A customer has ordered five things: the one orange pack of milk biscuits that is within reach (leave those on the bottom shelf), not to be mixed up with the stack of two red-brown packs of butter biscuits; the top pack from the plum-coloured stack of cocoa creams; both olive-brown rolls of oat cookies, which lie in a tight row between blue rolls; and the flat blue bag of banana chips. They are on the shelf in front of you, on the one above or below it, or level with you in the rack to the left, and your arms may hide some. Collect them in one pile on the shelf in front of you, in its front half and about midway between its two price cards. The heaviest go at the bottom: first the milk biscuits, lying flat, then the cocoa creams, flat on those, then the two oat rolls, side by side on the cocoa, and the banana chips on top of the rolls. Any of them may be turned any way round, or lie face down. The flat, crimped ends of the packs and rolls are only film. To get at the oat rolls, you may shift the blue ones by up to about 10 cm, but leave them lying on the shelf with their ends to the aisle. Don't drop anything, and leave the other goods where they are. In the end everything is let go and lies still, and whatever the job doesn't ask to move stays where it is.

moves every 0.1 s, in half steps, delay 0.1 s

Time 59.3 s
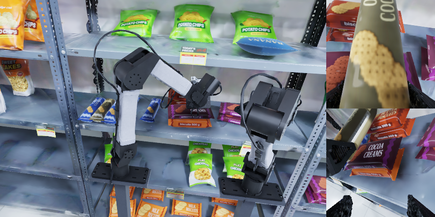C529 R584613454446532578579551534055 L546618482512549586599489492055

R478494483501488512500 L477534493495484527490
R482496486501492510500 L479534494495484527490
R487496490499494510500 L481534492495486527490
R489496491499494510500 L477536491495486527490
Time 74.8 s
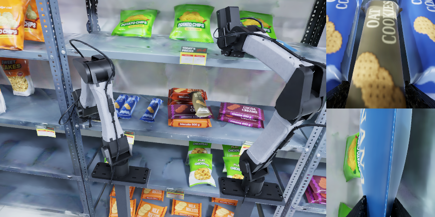C529 R584548473561521577496597477023 L426647499512552585599498487056

R493442489509488493490 L505428491
R492428487513486494490 L501414494
R492416483518486496490 L500408496506502503490
R492424483518486498490 L500418496506504503490
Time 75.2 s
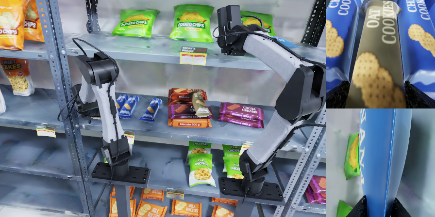C529 R584546473560519577501597475023 L427641497512554583599496488056

R494436483516488500490 L500432498506504503490
R492450485514490502490 L500444498506504503490
R492456487512490503490 L500448498508504503490
R491458489512490503490 L498442498511504505490
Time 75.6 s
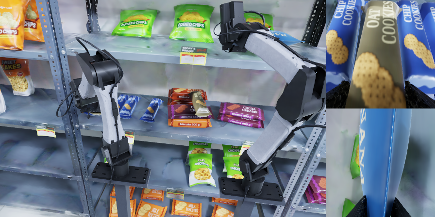C529 R584542472560517578503597477023 L427637496513555582599495488056

R491458489512490503490 L498436502511504505490
R493462489513492505490 L498438504513504507490
R497472490508494503490 L499442506513504507490
R498486496 L499448506513504507490
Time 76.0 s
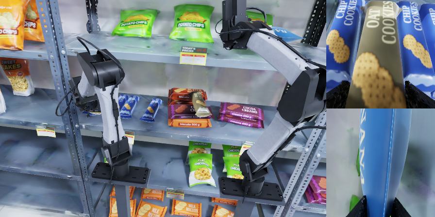C529 R583538471557514581503598482023 L427635496512556582599495489056

L499452506513504507490
R495508507 L499452506513504507490
R497508504 L499450508515504506490
R497508504 L499456508513504507490
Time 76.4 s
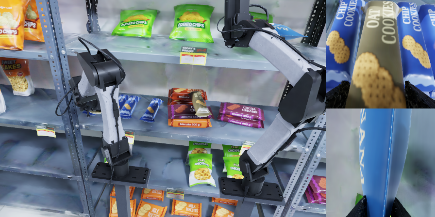C529 R583536470556512582502599484023 L427634496512556582599495489056

R498508504 L499468506511504505490
R498508504 L498484504506504503490
R498508504 L498496502
R500508504
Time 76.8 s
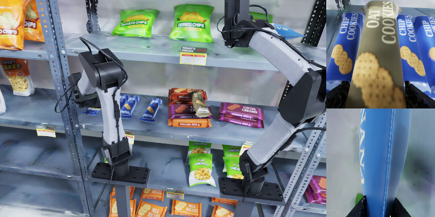C529 R583536470556512582502599484023 L427629496513552585599497486056

R500508504
R498508504
R498506504
R498506504
R500506502
R502504500
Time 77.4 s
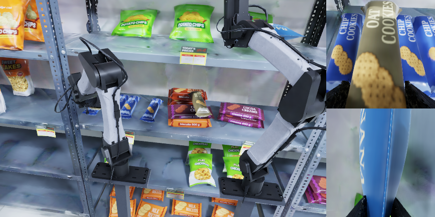C529 R583536471556513582502599483023 L427629496513552585599498486055

hold
hold
hold
hold
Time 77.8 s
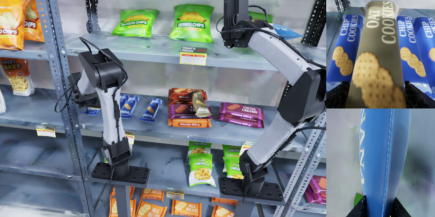C529 R583537471556513582503599483023 L427628496513551585599498486055

hold
L520496496500496500490
L541490493500494500490
L561484489500490500490
L576486483500488498490
L576494479500484496490
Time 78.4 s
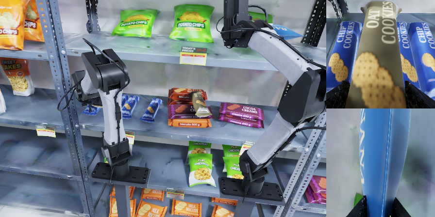C529 R583537471556513582503598483023 L432624497512549586599501485055

L566502476498480496490
L560508477495478495490
L556506479496476497490
L554506479498476496490
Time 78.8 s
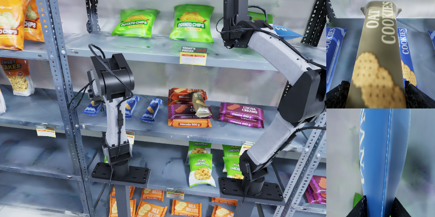C529 R583537471556513582503598482023 L446622495512548587599501486055

L554508477498476498490
L549510476498476498490
L546510478498474498490
L544510479498474498490
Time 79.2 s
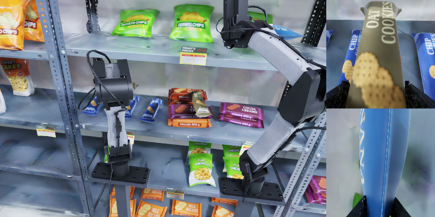C529 R583537471556513582503598482023 L459620494511547587599501487055

L542512477498474498490
L539514475496474498490
L537516473496472498490
L537520471494472499490
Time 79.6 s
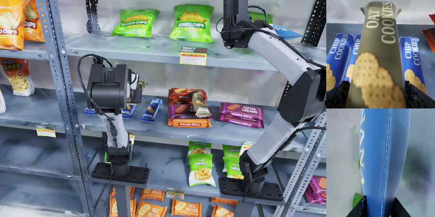C529 R583537471556513582503598482023 L472618493510546588599501488055

L535524470494472501490
L530524468494472501490
L527524471494472503490
L525520471494472503490
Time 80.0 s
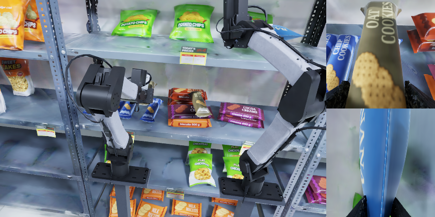C529 R583537471556513582503598482023 L484617491511546588599500488055

L525516475496472502490
L526510479496472502490
L526504485498472504490
L529500490500472504490
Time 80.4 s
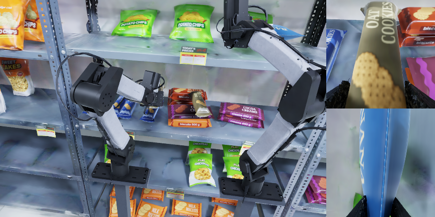C529 R583537471556513582503598483023 L496619487510548587599500488055

L529498492502472504490
L529498492503472506490
L528498495501472506490
L528498497503472506490
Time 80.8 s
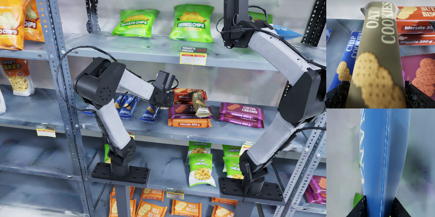C529 R583537471556513582503598483023 L507618485511548587599499488055

L528498497503470506490
L528502495503470508490
L528504497503472508490
L526506497503472508490
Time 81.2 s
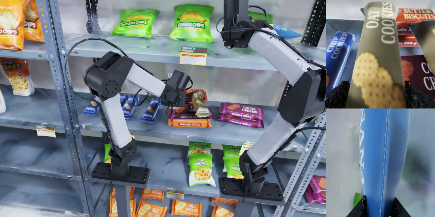C529 R583537471556513582503598483023 L520617485510548587599498489055

L524508499505470509490
L520510502505470509490
L512512503505472511490
L496512500505472511490
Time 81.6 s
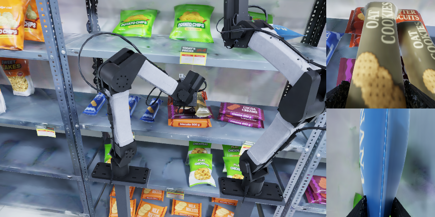C529 R583537471556513582503598483023 L531617485509549587600496492055

L482518498505474511490
L475526497506476513490
L469532498506478513490
L468532498506480513490
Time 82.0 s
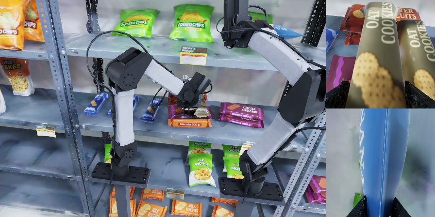C529 R583537471556513582503598483022 L534619485507549587600496495055

L466526500508480513490
L466530498508482513490
L465536496508482513490
L463542494506482513490
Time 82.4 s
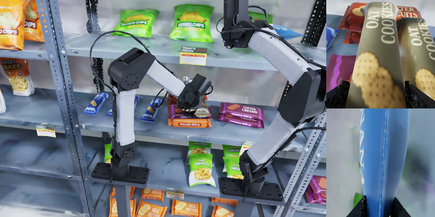C529 R583537471556513582503598483022 L535620486506548587600495496055

L461542493504482516490
L459542491502482518490
L456542489502484518490
L456540487502484520490
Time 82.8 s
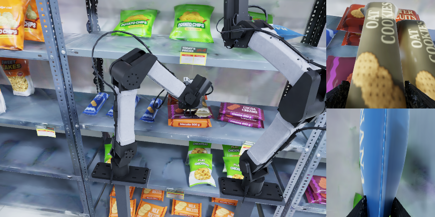C529 R583537471556513582503598483022 L536620486506547588600493496055

L456540487500484520490
L456540487500484520514
L458540487500484520512
L460538489498488520511
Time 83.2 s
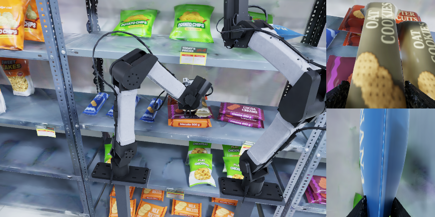C529 R583537471556513582503598483022 L534620486504544590600492499061

L471536489494492519500
L473536489490496519500
L477534491490498519500
L479532490490500517500
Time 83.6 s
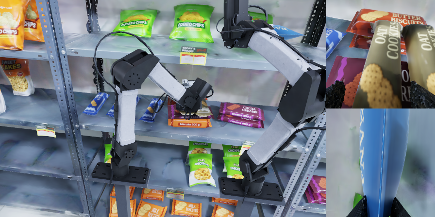C529 R583537471556513582503598483022 L533621486500542591600493503066

L483530490490500515500
L484530488490502515500
L485530490490502515500
L485530490490502515500
L487528490490502515500
L487528490490502515500
L487530490490502515500
L487528490490502515500
L487530490490502515500
L487528490490502513500
L487530490490502513500
L487528490490502513500
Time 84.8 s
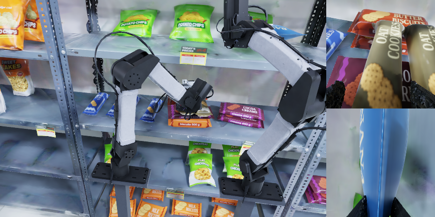C529 R583537471556513582503598483022 L533621486499541591600493504066

L487512490490502515500
L487496490490502515500
L486482484490502515500
L487466479490504513500
R484494484503488496490 L490456463491504511500
R468488468505476491490 L496444452495502505500
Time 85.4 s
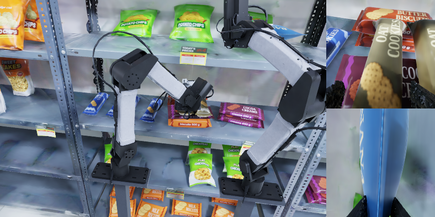C529 R583537471556513582503598482022 L531621485496545589600499505067

R456480451508464487490 L507436439
R451464445514460486490 L517414442510498483500
R451460445516460484490 L506396453520502469500
R446464450516458484490 L496392464524506461500
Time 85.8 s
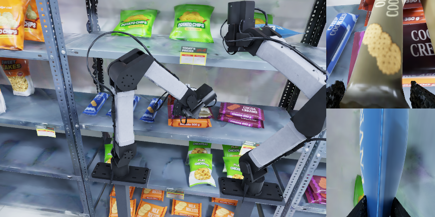C529 R577537463542509591510598486022 L528625473492553585599517499067

R442470455514458484490 L472396481525514459500
R440472457514458484490 L463404494525522461500
R440474455514458484490 L466408506524528461500
R438476453514458484490 L476406515523532459500
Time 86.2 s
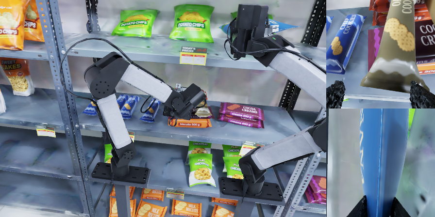C529 R569534454522501598519598494022 L518621466499550587599514493067

R440478451514460486490 L484402520521536459500
R440480451515460488490 L488402518522538461500
R442484451515462488490 L488404518522538465500
R446488450514464486490 L488406516524538467500
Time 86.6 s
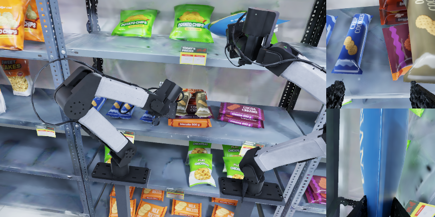C529 R559533445498496600525597505022 L505620466509551586598509484067

R448492450512466486490 L486408514524538469500
R454492449512470486490 L483408512525538473500
R456498449512472486490 L483408508525538477500
R458504449512474484490 L482410504528538479500
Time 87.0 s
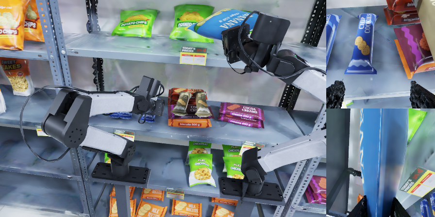C529 R550533435476491597528595516022 L493618467517552584598503479067

R462506448512476482490 L482410500528538481500
R466506448510476483490 L482410500530540484500
R468512449510478481490 L482406500535540486500
R470518449510480479490 L482402500539540489500
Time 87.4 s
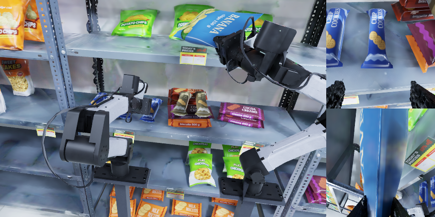C529 R542536426458490590533591525022 L481619467522554581597497476067

R472526451511482476490 L482394500541542491500
R472530451511482476490 L480390502544542495500
R474534453511482475490 L479382507548542498500
R476536454509482475490 L473376511551540502500
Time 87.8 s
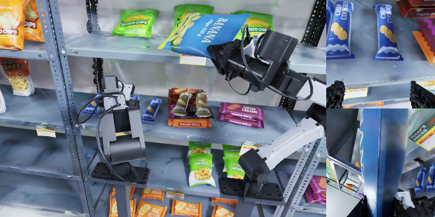C529 R536541417444492583538586534022 L470620465529553580596488473067

R479544456509482475490 L470372516553540508500
R479554458509482473490 L461374515552538512500
R481566460510484469490 L458380517550536516500
R483570462508484469490 L452388516551534518500
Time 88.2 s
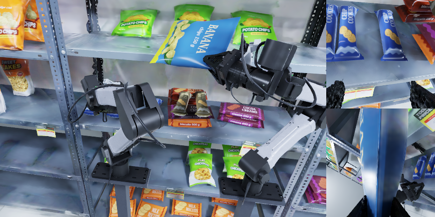C529 R533547409434496575542581541022 L461617464537549579593483467067

R486578465506486469490 L450394518549532518500
R490584471503488471490 L448400518547530521500
R498590480501492474490 L468402518545526523500
R500594484499494476490 L486408516543520523500
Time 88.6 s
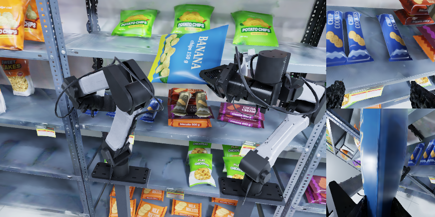C529 R530557404427503568546576546022 L451614465544546577589482459067

R505602495493500479490 L500414514541516519500
R508608503490504481490 L498418516538512518500
R507596507490504485490 L492418519538510518500
R508594517489508489490 L490418521536508516500
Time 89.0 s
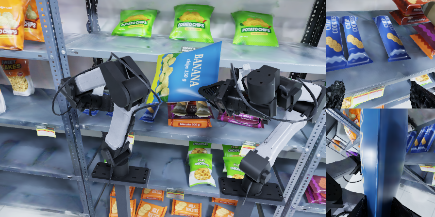C529 R531570402426512566550575543022 L451613464548544576587486454067

R512590531485514496490 L490426519532506514500
R514578549480524504490 L495444513525504511500
R509566555479528513490 L501464506517502506500
R499546557479532523490 L498482504510502503500
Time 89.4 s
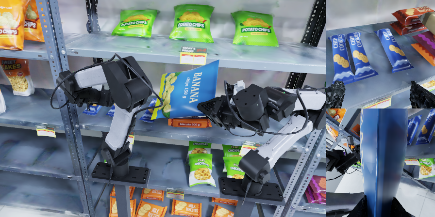C529 R533585408432520571556576533022 L450605466547537580587495451067

R493530555481530528490 L497492504
R485512556486528532490 L497498504
R483502558488528536490 L496502502
R479492563492528537490 L498504502
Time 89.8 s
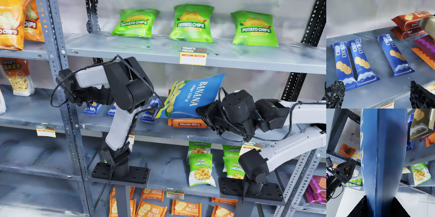C529 R534594419446522581553584513022 L450603466548534581586499450067

R475490563494528537490 L498504500
R472488568498528534490 L498506500
R472486572498528536490 L500506500
R473480580501528540490 L500506500
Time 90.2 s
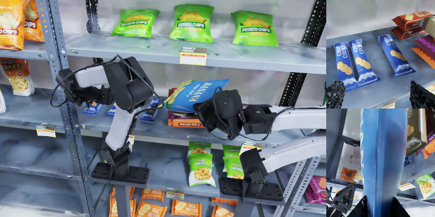C529 R533596430460519590544590501022 L450603467548534581586499450067

R476474583501530544490 L500504500
R476472587505528544490 L500504500
R478468589505528544490
R481460573509522541490
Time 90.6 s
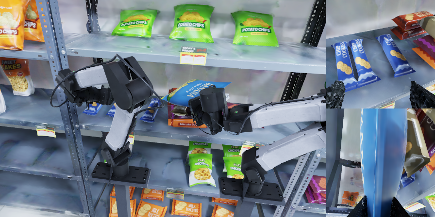C529 R531599444475517595534594492022 L450603467548534581586499450067

R481450575509520539490
R481436577513518539490
R483438581512518537490
R483450558510512529490
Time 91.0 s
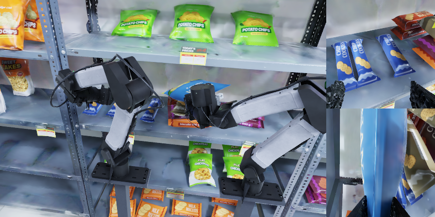C529 R531599455487516598524596488022 L450603467548534581586499450067

R484456548509508525490
R485458544509506521490
R488460548508506519490
R489464542506506515490
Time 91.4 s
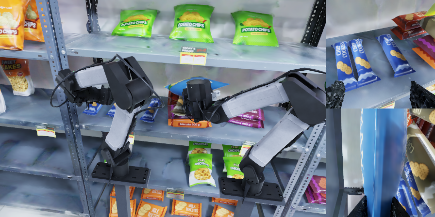C529 R530598463491515599518597487022 L450603467548534581586499450067

R488464536508504515490
R488466532508504515490
R488470532508504513490
R488468532506504513490
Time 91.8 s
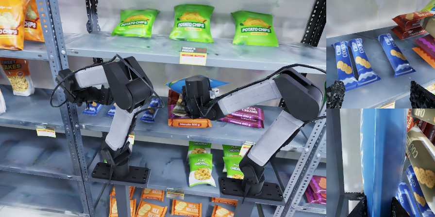C529 R530598467494515599516598486022 L450603467547535581586499450067

R488466532508502513490
R489466527508502513490
R490472521507502511490
R490472515507500511490
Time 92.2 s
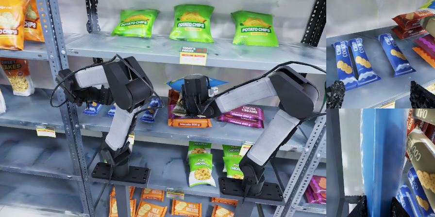C529 R530597469496515599515598486022 L450603467547535581587499450067

R490468513507500511490
R490468513507500511490
R490468513507500511490
R491472511507500509490
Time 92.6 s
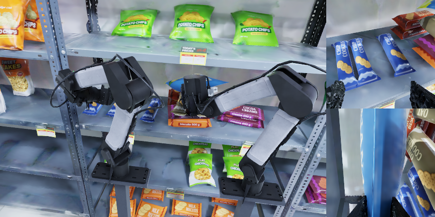C529 R530596470495515599514598486022 L450603467547535581587499450067

R495484507505500505490
R497494504
hold
hold
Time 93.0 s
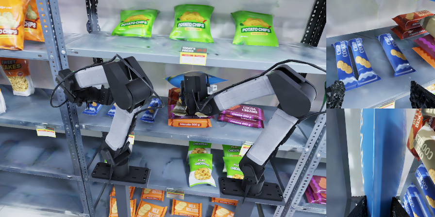C529 R529594471495512599511599488022 L450603467547535581587499450067

hold
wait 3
R504518498504500503490
R508536497509500507490
R511558495511502511490
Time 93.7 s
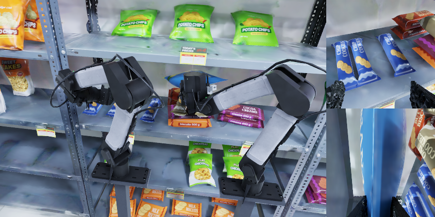C529 R528593472495510599508599490022 L450603467547535581587499450067

R517572492511502509490
R513550492509500507490
R515530492511500509490
R513516492511500509490
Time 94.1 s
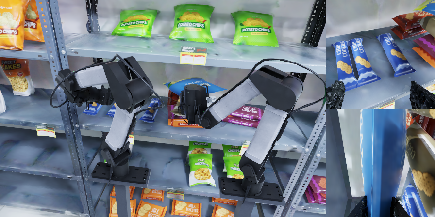C529 R530603471495507600505600494021 L450603467547535581587499450067

R511528491509500505490
R511534491
R511534491
R511528491
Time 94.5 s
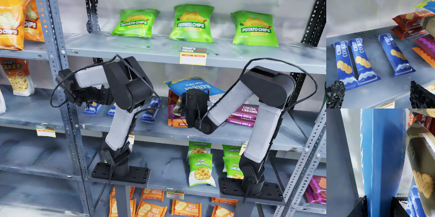C529 R530605471495502600500600498021 L450603467547535581587499450067

R511530491
R511534491499500494490
R511536491497500492490
R511532491497500492490
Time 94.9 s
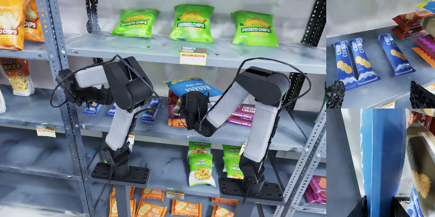C529 R530607471495500600498600500021 L450603467547535581587499450067

R511524491497500492490
R511522491497500492540
R511526491495500491540
R511528491495500491536
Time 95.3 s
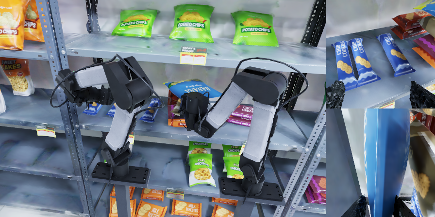C529 R530606471495498600496600502043 L450603467547535581587499450067

R509534491492500487507
R507528495493500489500
R504520498495500493500
R500514500495500495500
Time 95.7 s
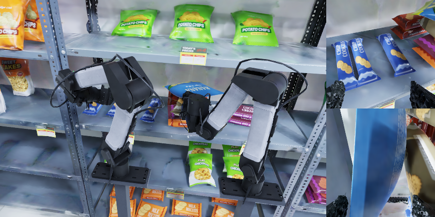C529 R531608470495499600499600501064 L450603467547535581587499450067

R500512500495500495500
R500510500
R500508500
R500506500
